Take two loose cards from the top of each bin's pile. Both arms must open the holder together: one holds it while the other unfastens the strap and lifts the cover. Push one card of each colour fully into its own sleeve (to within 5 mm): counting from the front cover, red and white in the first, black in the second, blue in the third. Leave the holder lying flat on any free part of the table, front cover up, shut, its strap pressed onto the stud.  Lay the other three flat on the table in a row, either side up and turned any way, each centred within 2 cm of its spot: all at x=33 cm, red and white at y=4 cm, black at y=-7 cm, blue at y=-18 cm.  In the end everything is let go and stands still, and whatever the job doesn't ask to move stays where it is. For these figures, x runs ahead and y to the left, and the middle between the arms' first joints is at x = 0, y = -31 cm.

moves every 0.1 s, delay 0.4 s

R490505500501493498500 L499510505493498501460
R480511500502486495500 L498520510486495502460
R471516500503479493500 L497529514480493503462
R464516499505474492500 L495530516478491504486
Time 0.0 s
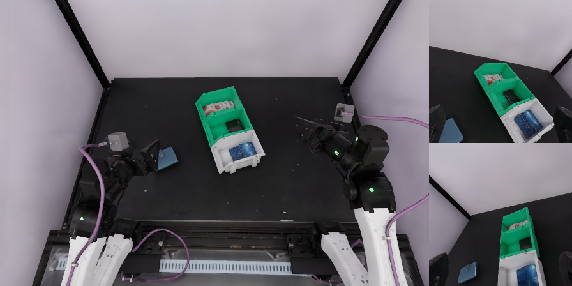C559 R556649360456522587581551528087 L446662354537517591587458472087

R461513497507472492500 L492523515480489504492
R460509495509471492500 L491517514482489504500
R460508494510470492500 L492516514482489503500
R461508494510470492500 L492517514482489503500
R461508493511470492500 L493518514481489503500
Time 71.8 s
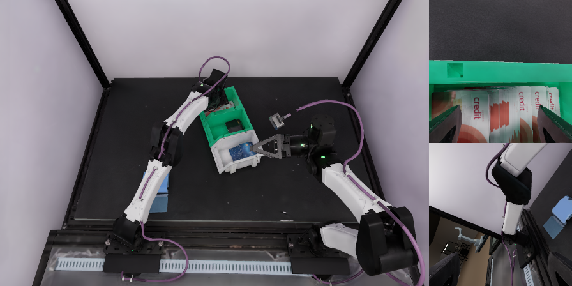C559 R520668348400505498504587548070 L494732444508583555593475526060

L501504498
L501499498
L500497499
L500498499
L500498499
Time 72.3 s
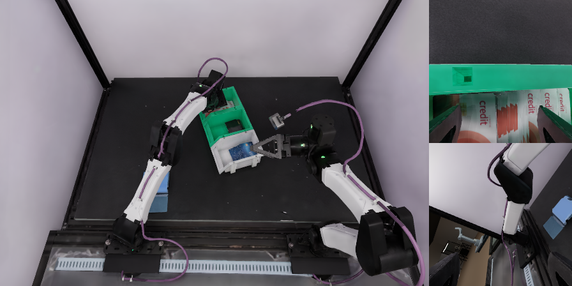C559 R520668348400505498504587548070 L493735444509585553594475525060

L500497499
L500497499
L500498499
L500498500
hold
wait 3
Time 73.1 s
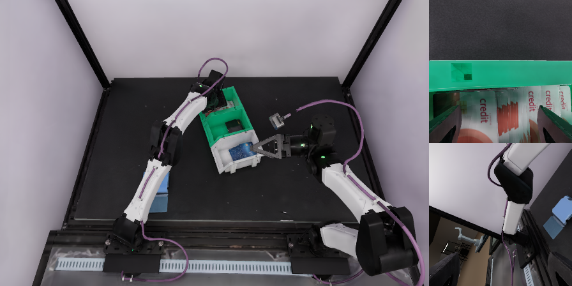C559 R520668348400505498504587548070 L493735444509585552594475524060

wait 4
L500501500
L500503500
L500505499
L500508499
L500507499
L498505497
L498505497
L498505497
L498505497
L497505497
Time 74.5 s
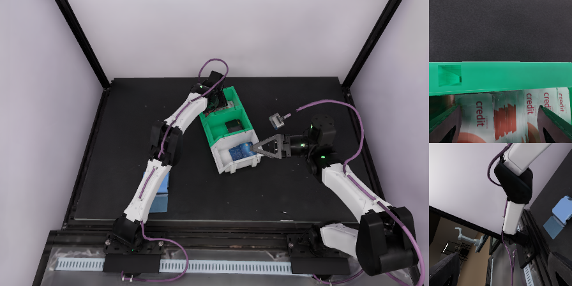C559 R520668348400505498504587548070 L493736444509584553594475524060

L498505497
L498505497
L497505496
L497505497
L498505497498499501488
L499505497498499501488
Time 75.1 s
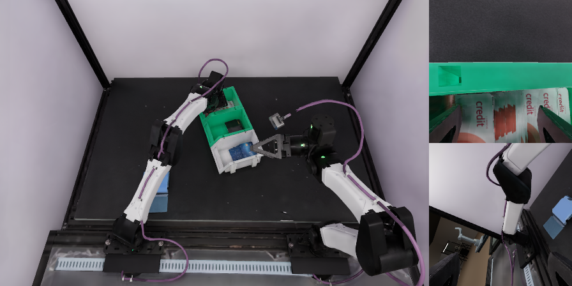C559 R520668348400505498504587548070 L493736445510584554594474524060

L500504497498500500480
L502503499499500499487
L503503499499500499492
L503502500
L503502500
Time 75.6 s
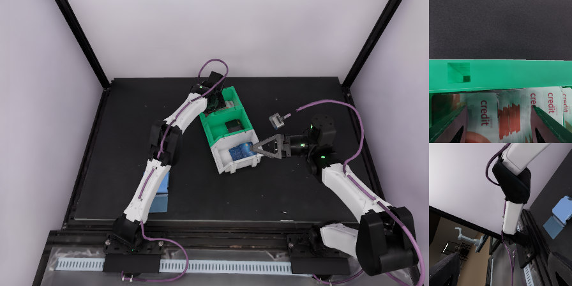C559 R520668348400505498504587548070 L492736444508584553594476524047

L503502500
L503502500
L503502500
L502501500
L502501500
L502501501
L502501501
L502501501
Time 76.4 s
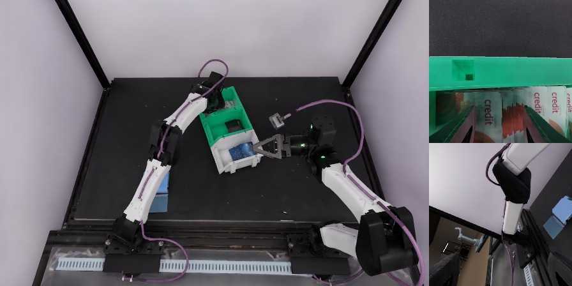C559 R520668348400505498504587548070 L492736444507585553594476525037

hold
hold
L501501500500500499488
L501501500500500499488
L501501500500500499480
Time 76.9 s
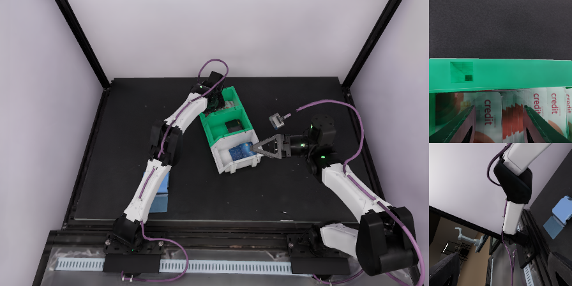C559 R520668348400505498504587548070 L492736444507585553594476525037

L501502500500501499487
L501502500500501500492
L501502500
L501502499
hold
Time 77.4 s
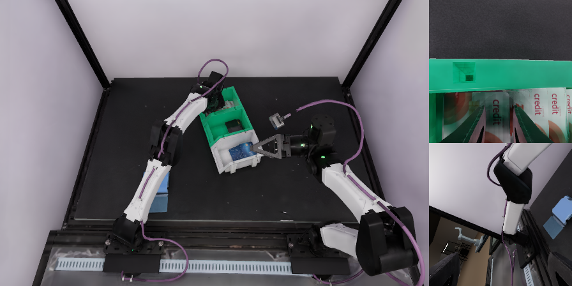C559 R520668348400505498504587548070 L492736444507585553594476526017

L500502500500501500493
L500502499500500500493
L500502498
L499502497
L498502497
L498502496
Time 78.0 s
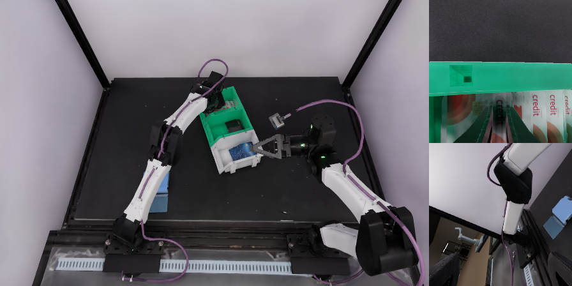C559 R520668348400505498503587548070 L493736445508584554593475525006

L498502496
L498502496
L498502496
L498502496
L498502496
L497502496
L498502496
L498502496
L498500496
L497497496
L497495496
L497493496
L498492495498500501538
L498491494498500501538
L497492494498500502525
L495493494
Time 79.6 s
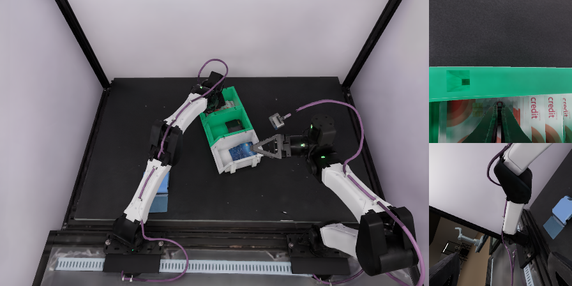C559 R520668348400505498503587548070 L493736445509583554593474525003

L495493495498500502500
L495493495
L495493495
L496493494
L496492495
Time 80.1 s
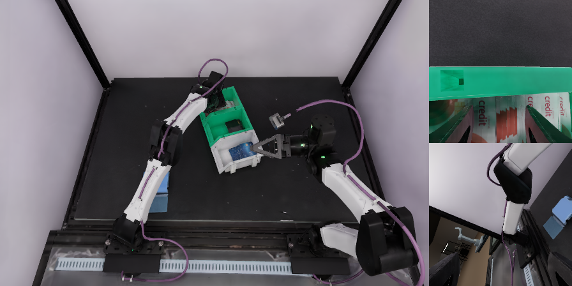C559 R520668348400505498503587548070 L493736445510583554593473524040

L497492496
L498492499
L499492501
L499492502
L500491503
L501492503
L501491504
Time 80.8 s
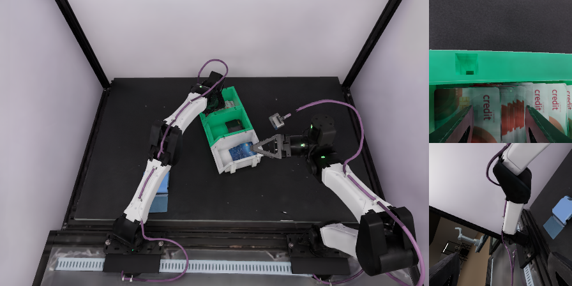C559 R520668348400505498503587548070 L492736443508585551594476525040

L501492504
L501492504
L502492504
L502492504
L502493504
L502493504
L502493504
L502494504
L501496503
L501497503
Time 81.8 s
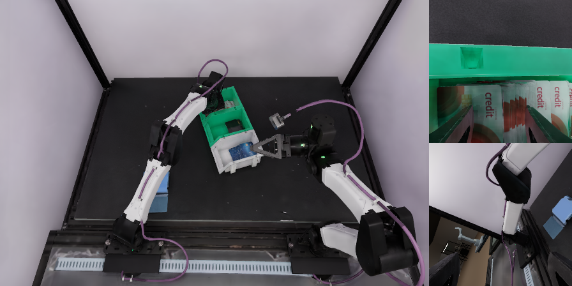C559 R520668348400505498503587548070 L492736442508586551594476525040

L501497503
L501499502
hold
hold
hold
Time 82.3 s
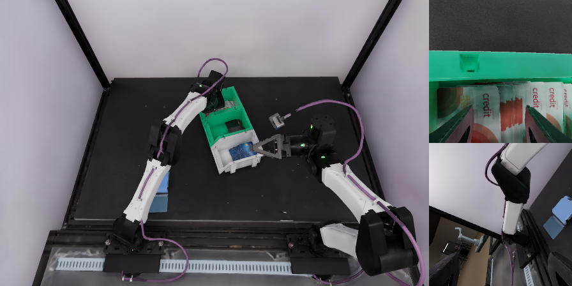C559 R520668348400505498503587548070 L492735443509585552594475525040

hold
L495503499500499503466
L490505499499497505466
L485506499499496507480
L482507498499496508500
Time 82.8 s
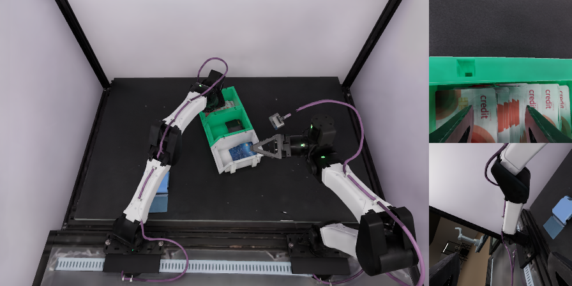C559 R520668348400505498503587548070 L493734444509585553594475525040

L482508498499496508500
L481509497498496509500
L480510496498495509500
L479510496498495509500
L480510495497496509500
